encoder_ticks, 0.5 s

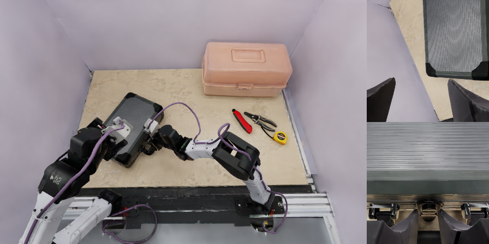R joints 57 122 69 30 -4 -3, 298 176 49, 43 81 -40, 88 -47 0, 27. L joints -27 42 66 -60 -23 34, 208 296 290, 83 2 -56, -42 -65 -63, 73. Camera -83 7 925, 47 0 -88, -1 -100 -1
2697,3438,2832,2394,1999,2015,27,1744,2529,2799,1364,1784,2433,73

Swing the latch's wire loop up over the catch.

2697,3442,2836,2385,1998,2016,42,1744,2529,2799,1364,1784,2433,72
